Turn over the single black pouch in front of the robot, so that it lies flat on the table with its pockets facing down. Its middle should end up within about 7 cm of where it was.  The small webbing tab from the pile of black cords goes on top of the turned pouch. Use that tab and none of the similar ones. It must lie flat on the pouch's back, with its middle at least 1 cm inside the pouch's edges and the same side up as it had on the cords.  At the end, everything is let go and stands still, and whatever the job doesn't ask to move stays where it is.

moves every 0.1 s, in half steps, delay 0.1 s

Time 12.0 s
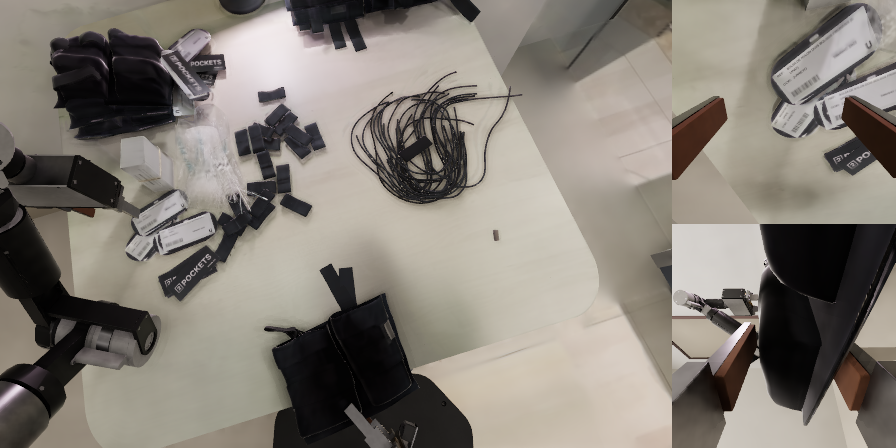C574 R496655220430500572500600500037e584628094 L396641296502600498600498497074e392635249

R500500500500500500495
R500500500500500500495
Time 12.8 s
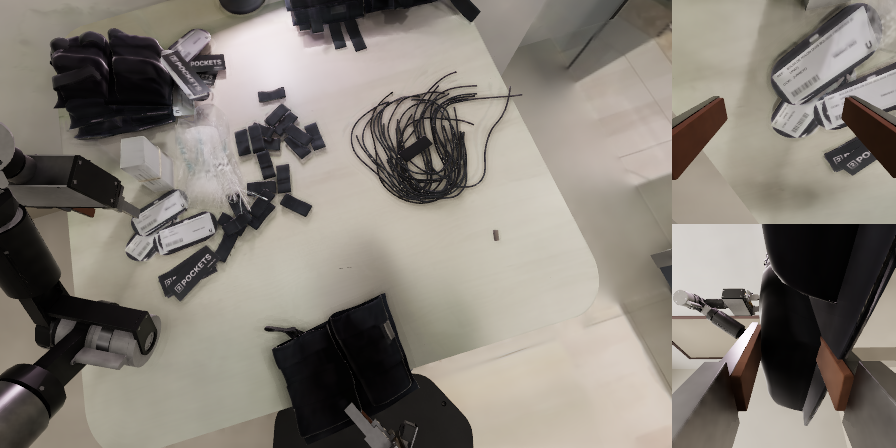C574 R496655220430500572500600500029e584628094 L396641296502600498600498497074e392635249

hold
hold
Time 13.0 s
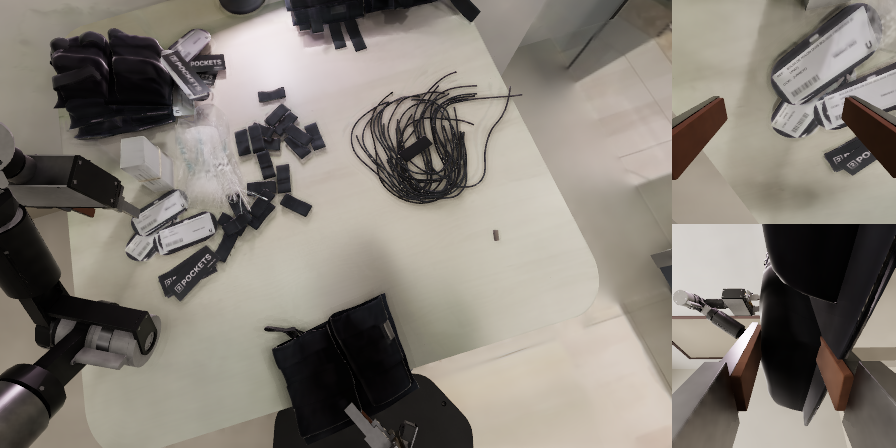C574 R496655220430500572500600500029e584628094 L396641296502600498600498497074e392635249

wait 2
R498466507506500495500
R496434514512500489500
R495436515515500487500
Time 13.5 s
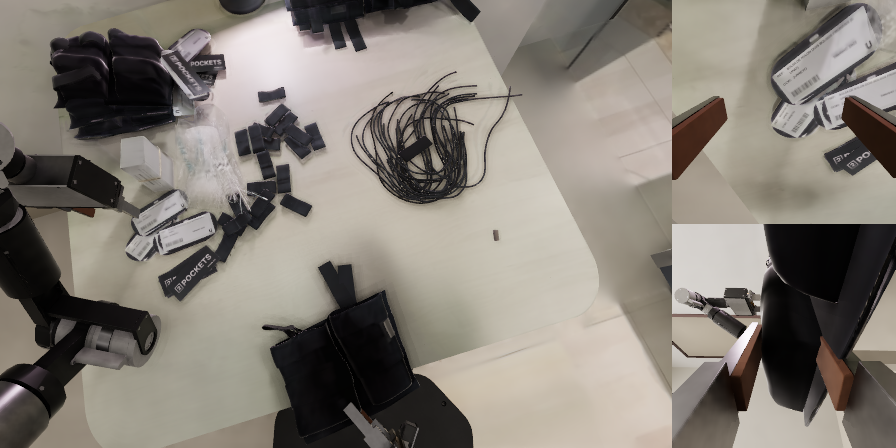C574 R496648221430500572505600504029e584628094 L396641296502600498600498497074e392635249

R496446514515498484500
R499454520524496476500e545556533
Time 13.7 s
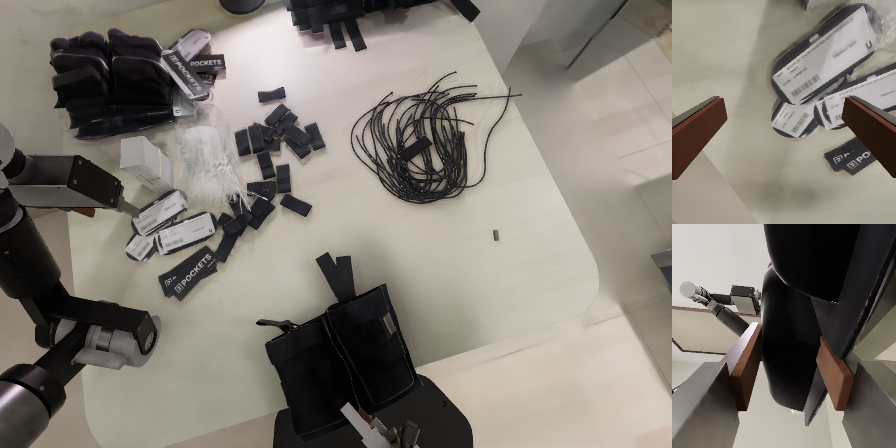C574 R495642223430501571511599510029e587631096 L396641296502600498600498497074e392635249

R501460526533494468500e531554539
R502464527541492462500
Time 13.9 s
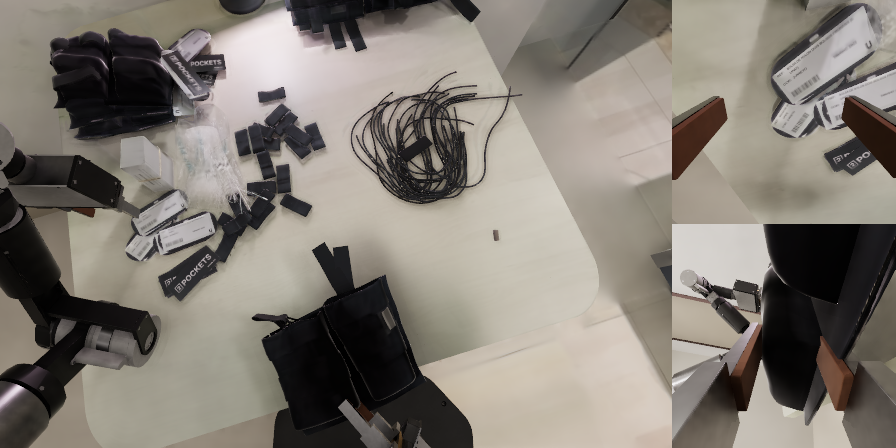C574 R495637225428500569523595523029e590636099 L396641296502600498600498497074e392635249

R508472533545492458500
R508476533544492459500
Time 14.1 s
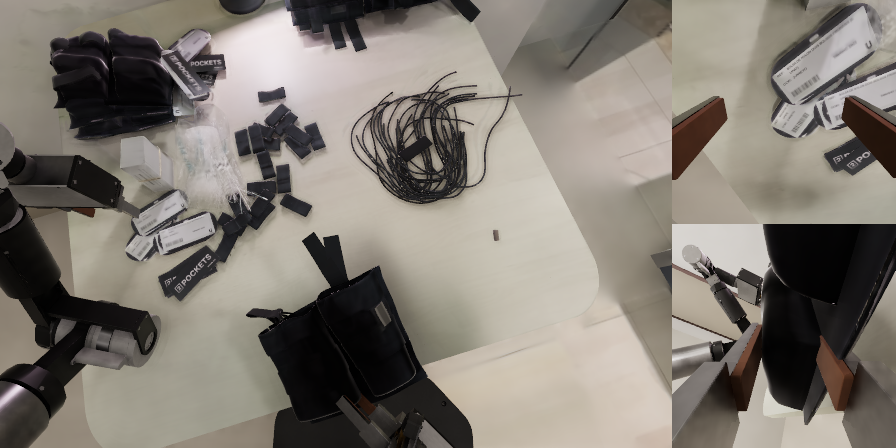C574 R495634229426501567537584540029e589639103 L396641296502600498600498497074e392635249

R506476532542492460500
R507478529540492460500
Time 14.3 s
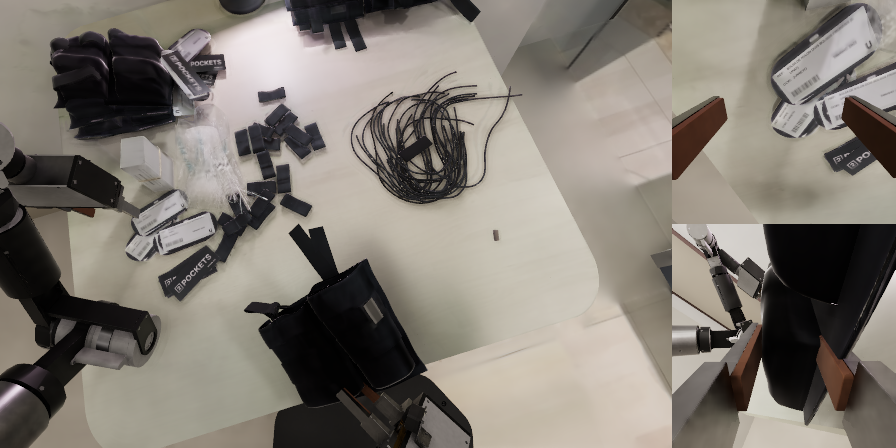C574 R496632232423502564547569555029e588642107 L396641296502600498600498497074e392635249

R508480530538494461500
R507482529538494464500e517546559
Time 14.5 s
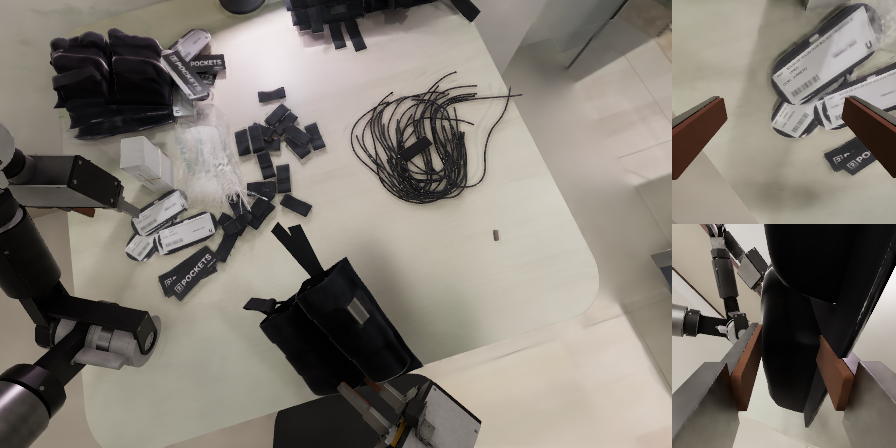C574 R496630235422504563555552565029e588646112 L396641296502600498600498497074e392635249

R507482529539492463500e525552568
R505486527541492462500
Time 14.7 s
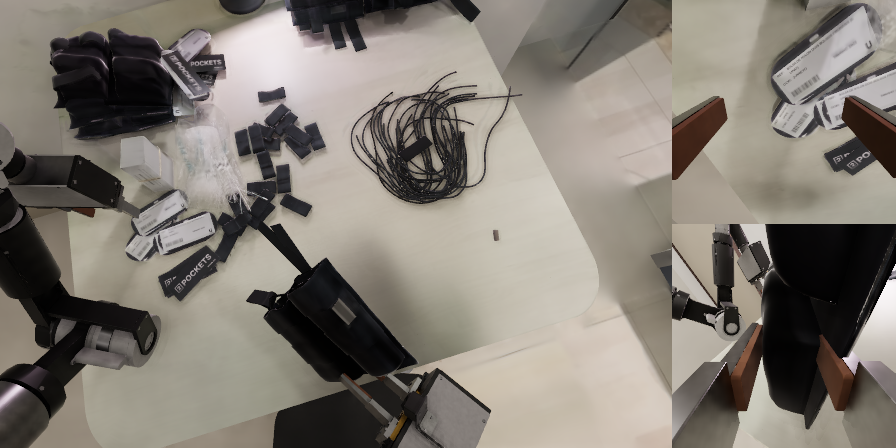C574 R497628238421506561559534574029e589650119 L396641296502600498600498497074e392635249

R505488530542492463500
R505492527541492462500
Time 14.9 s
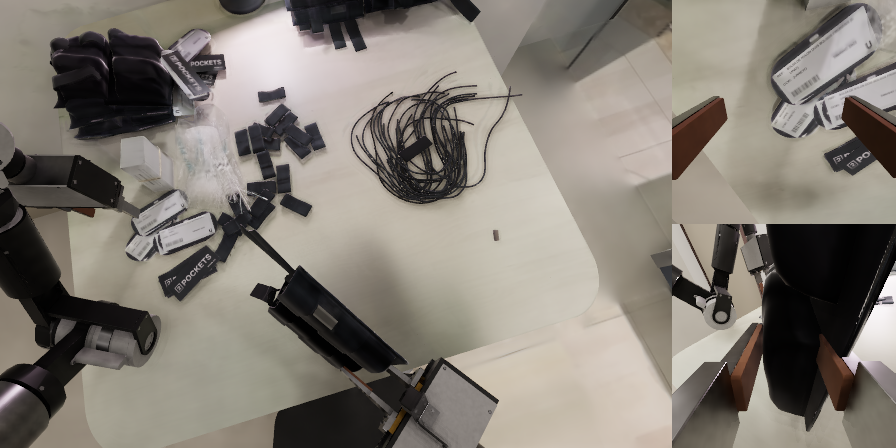C574 R497627241420508559560512579029e591655126 L396641296502600498600498497074e392635249

R507492529542492460500
R505494527542490460500e532538586
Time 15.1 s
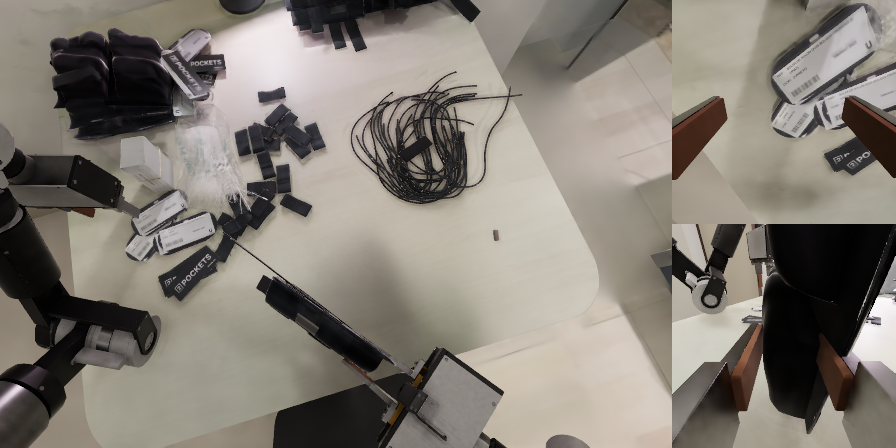C574 R498626244419512558557490581029e593659135 L396641296502600498600498497074e392635249

R505498527542492460500
R505500527544492462500
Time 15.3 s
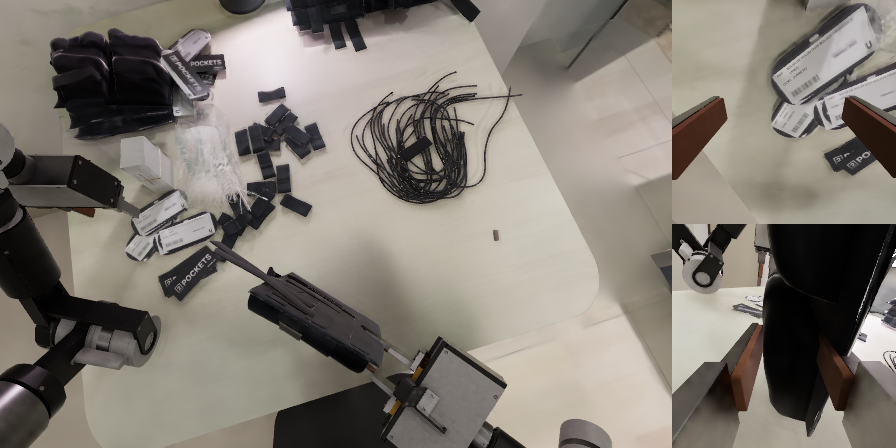C574 R499627246420515558551468580029e597662144 L396641296502600498600498497074e392635249

R505502527544490459500
R507506526544490459500
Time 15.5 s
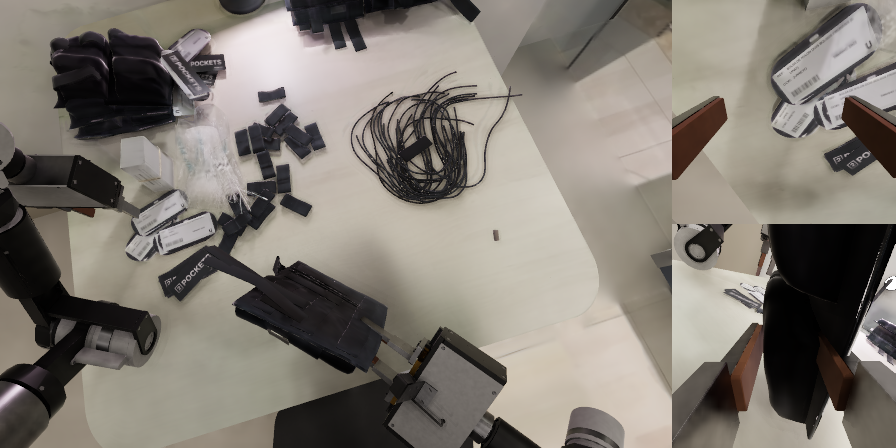C574 R499627249420518557541447574029e600665153 L396641296502600498600498497074e392635249

R507506526544490459500
R507510526543490458500
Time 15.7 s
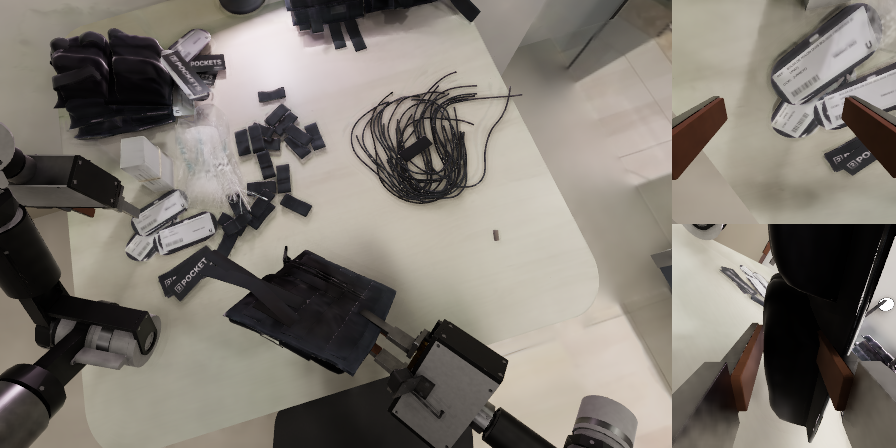C574 R500628252421522557528430565029e604667162 L396641296502600498600498497074e392635249

R504508526542490460500
R505510524541490462500
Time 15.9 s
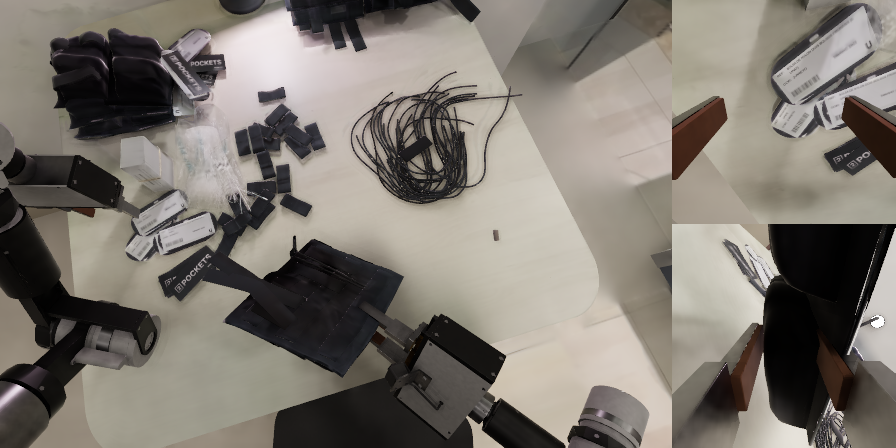C574 R500629255422524558513416553029e608667171 L396641296502600498600498497074e392635249

R505510524541490462500
R504514526545490458500e528494563
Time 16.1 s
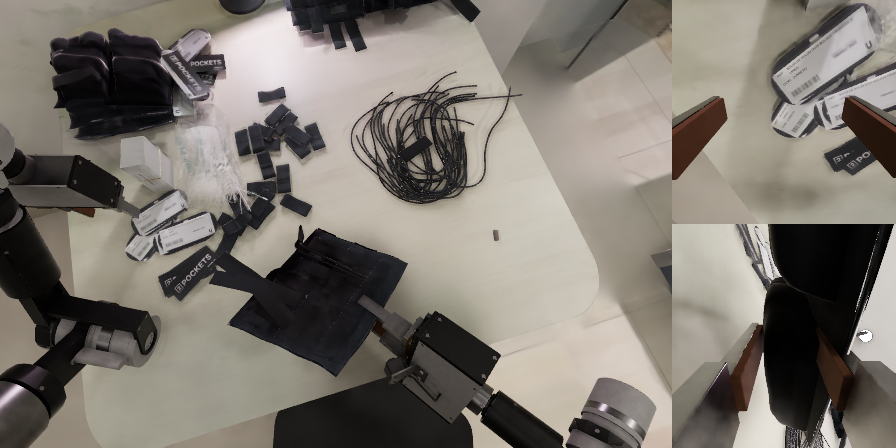C574 R501631257424527559498408539029e612667179 L396641296502600498600498497074e392635249

R505516527547488456500e530492562
R504522520535490467500
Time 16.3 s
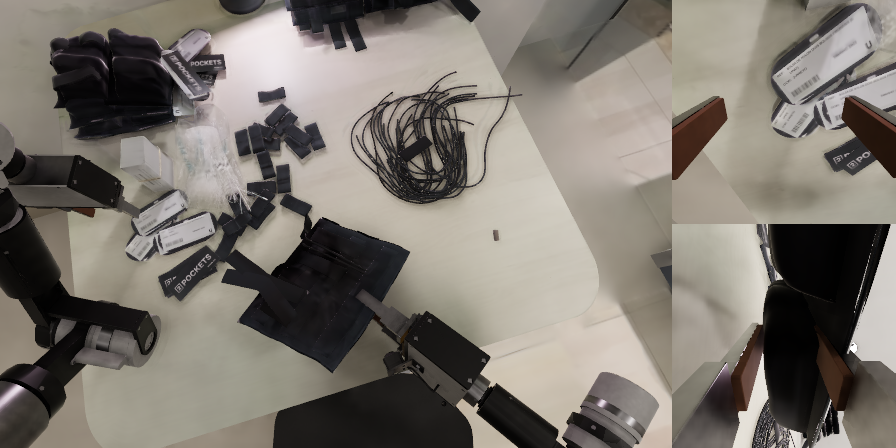C574 R501633260426529561480404522029e615666185 L396641296502600498600498497074e392635249

R504524517524494476500
R502536509512498487500
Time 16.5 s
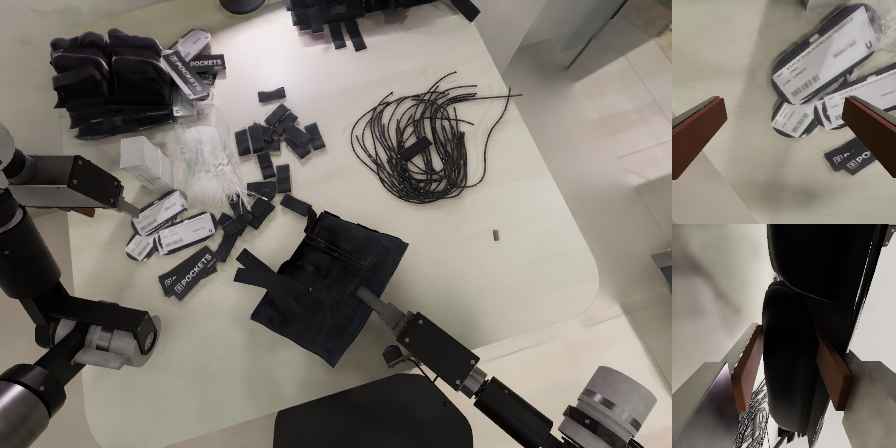C574 R502636262427530562471405512029e618666189 L396641296502600498600498497074e392635249

R500544503
R502540499
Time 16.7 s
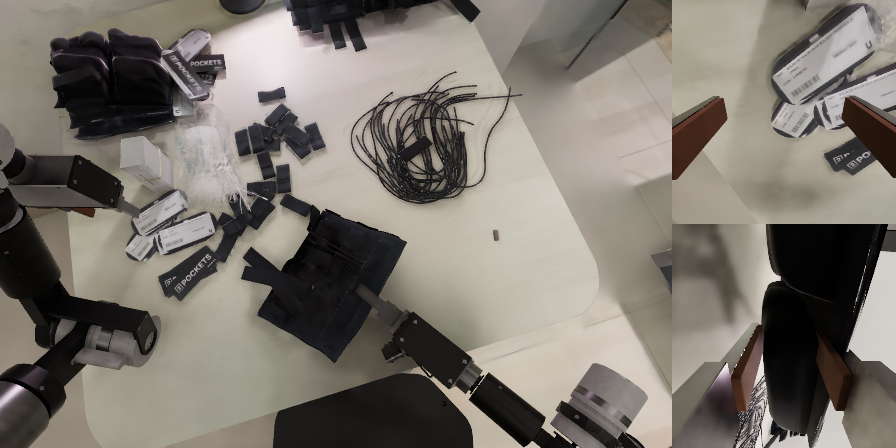C574 R502640262428530562470405510029e620666188 L396641296502600498600498497074e392635249

R502530499
R500516500
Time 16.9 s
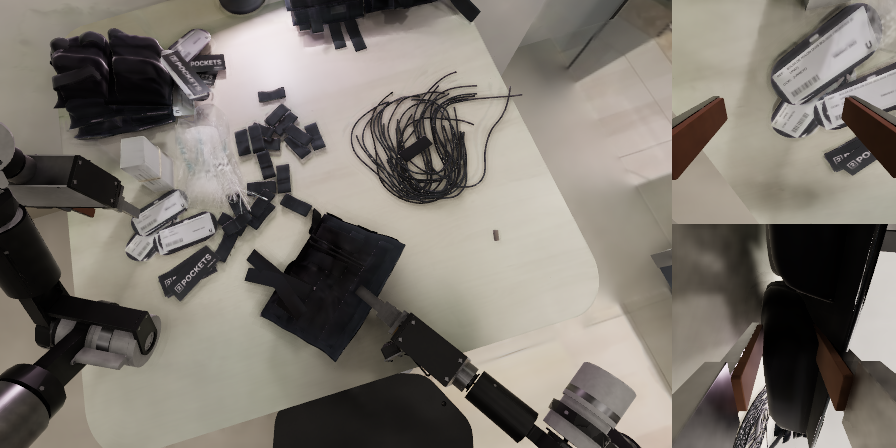C574 R502643262428530562470405510029e622666187 L396641296502600498600498497074e392635249

R500504500e497502487
Re497502487
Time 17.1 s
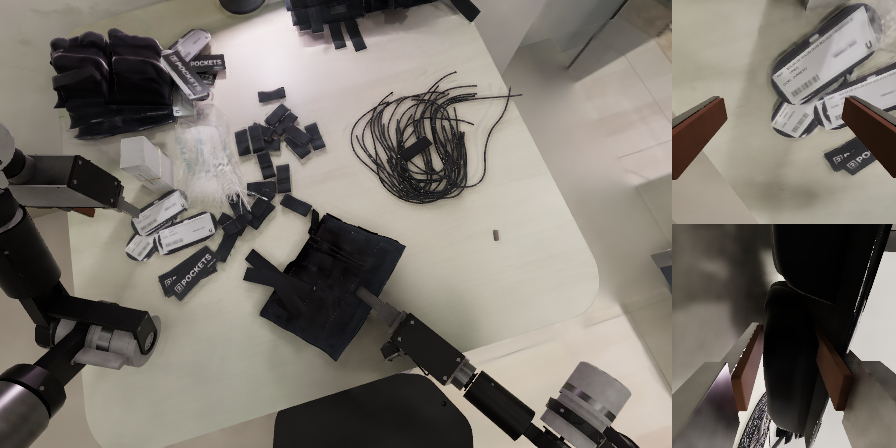C574 R502644262428530562469405510029e622666186 L396641296502600498600498497074e392635249

hold
hold
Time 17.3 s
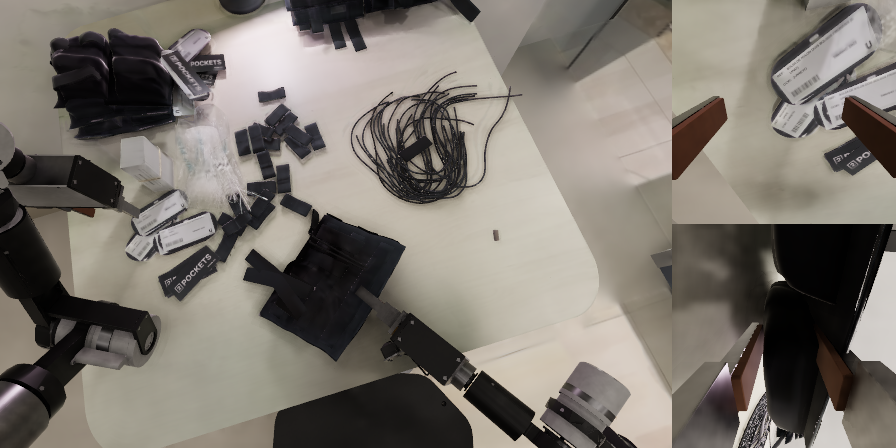C574 R502644262428530562470405511029e621666185 L396641296502600498600498497074e392635249

hold
R500502500499500496500
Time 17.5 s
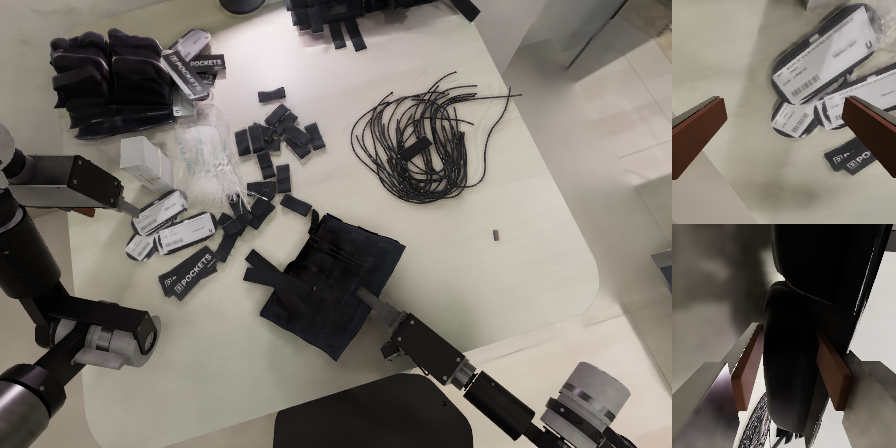C574 R502644262428530562470405511029e621666185 L396641296502600498600498497074e392635249

R500506500499500490500
R498504501499500490514
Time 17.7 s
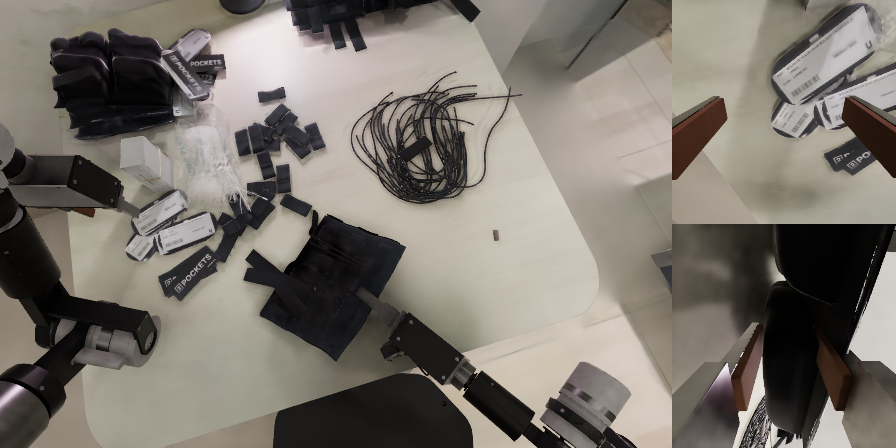C574 R502645262429533562466406511029e620666186 L396641296502600498600498497074e392635249

R497504500496500490500
R497504500495500488507 L532478504502506499500
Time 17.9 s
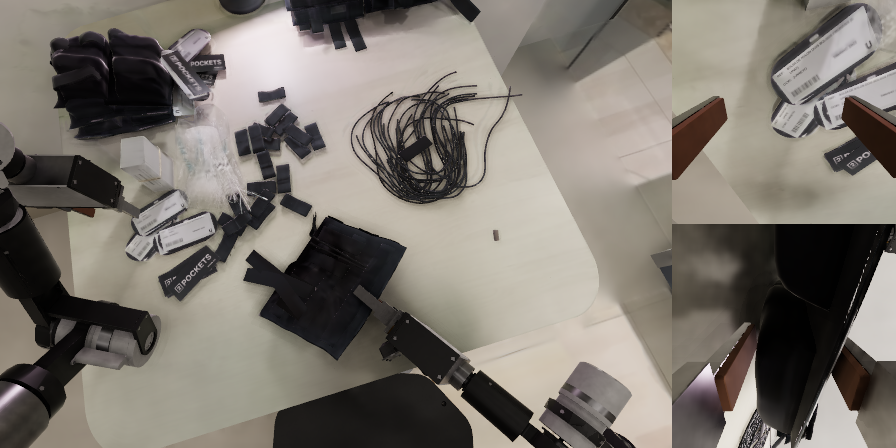C574 R502645262430536562463408512043e618666188 L396641296502600498600498497074e393634250

R498506501497500487500 L565456504504512499500
R498504501495500486516e464498507 L576452508506514498500
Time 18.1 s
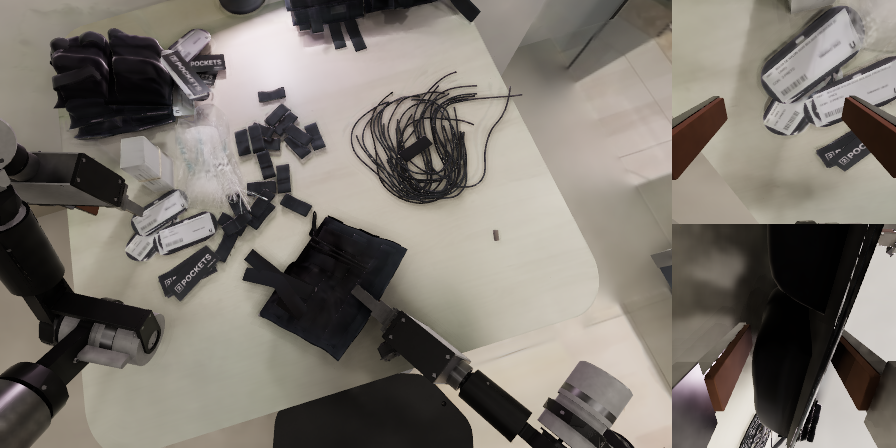C574 R501646262432541561458410514045e615666189 L403636296503600499600497492074e397632252

R500506500494500484516e460496509 L577454510506514498500
R502504499497500487517 L580462513506516498500
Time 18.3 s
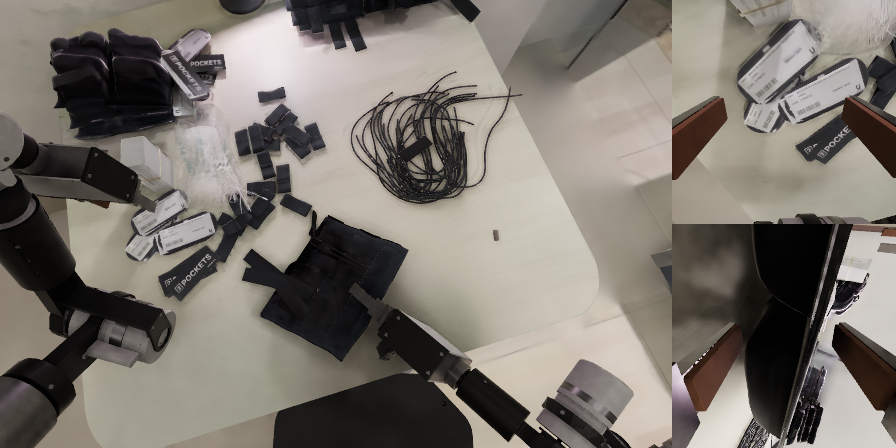C574 R502647262435546560453413516061e612665190 L411631297503600501599497486074e403629254

R504502499498500489513 L585470516507518496500
R510502496494500484500 L589482520507520496494
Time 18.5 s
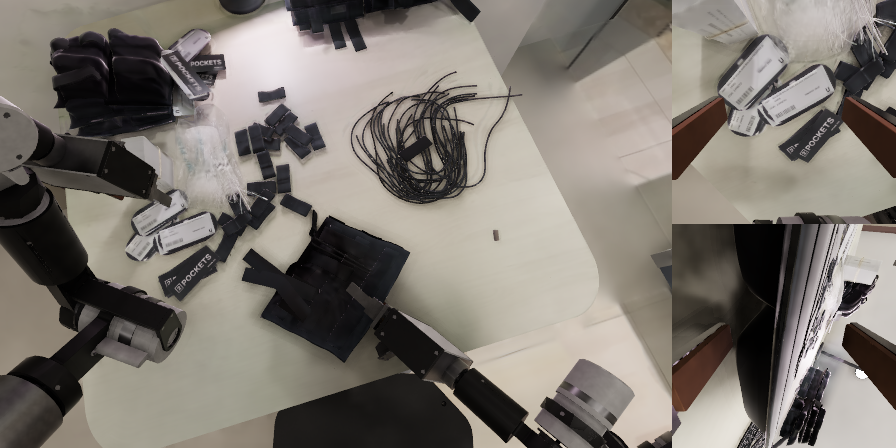C574 R502648262437550560449416516073e609665192 L420628299505600504598496479074e408626256

R514502495494500481500 L592494526509522495494e519486507
R519500494493500477500 L596502528509524495493e507490508
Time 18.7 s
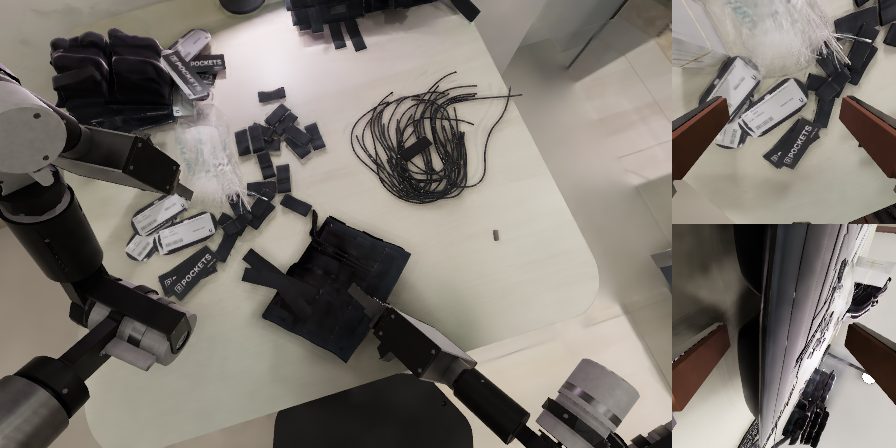C574 R504648262441556558443420519073e606663195 L431627302508599507595495471070e411625257

R525500492490500474500 L597508529507526496494
R519486494494498481500 L599510531510528496493
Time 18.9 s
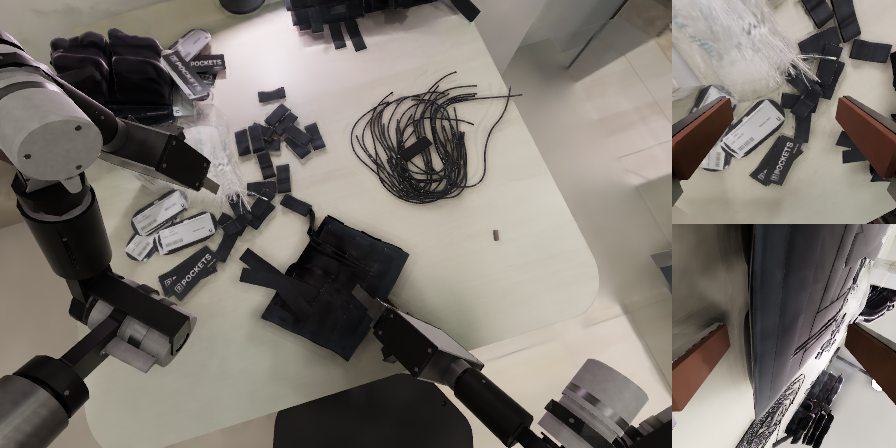C574 R507649261447564556435427522073e602662199 L442628306510599509592494461065e413624257

R517478496497498487500 L599510531510526496494
R526456493499498493500 L601510531509526495493
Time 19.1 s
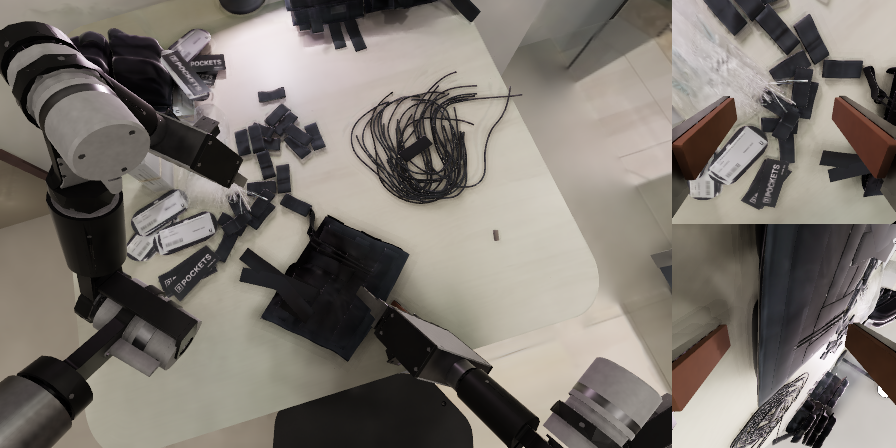C574 R509647260450567555431431522073e599660203 L453629309513598512587494452060e416623258

R533434495 L601510531509528495494e500474518
R554450504500488500500 L600510529510528496493e494468524
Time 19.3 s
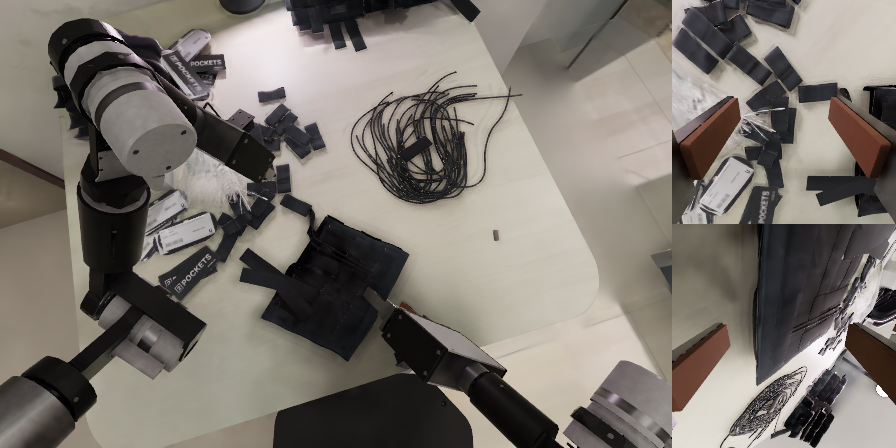C574 R512640260450568554430431522073e599658207 L466630313517597514581494442055e417620259

R570468508500478500500e572490549 L594508532510526499495
R587484512500478500500e592492539 L599508531509526498493
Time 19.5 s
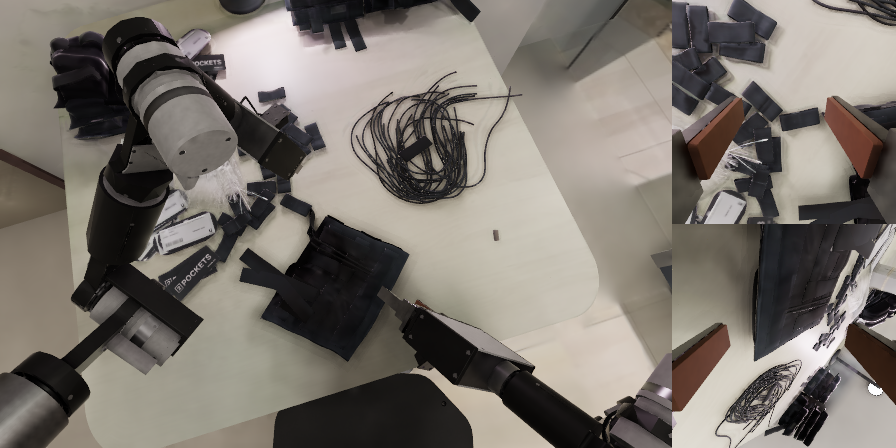C574 R519636260445567549429431515073e604657211 L476632317519597516575496434051e418617261

R594490516502474499500 L600508529509526495494
R597496516500474497500 L593512528507524496493e511460519
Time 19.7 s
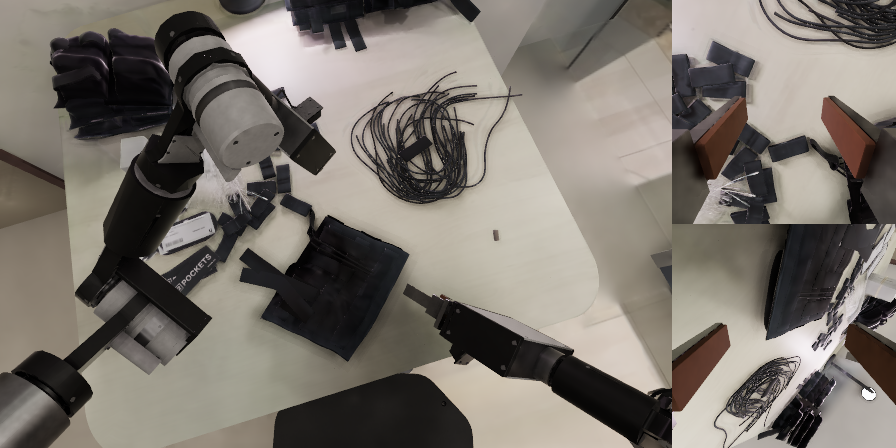C574 R529634261440567543428431507073e614656214 L488633320523596518567497426046e421613263

R595494515499474498500 L588512524507522496494e507454523
R597494516499474498500e604484510 L578514522507516499500
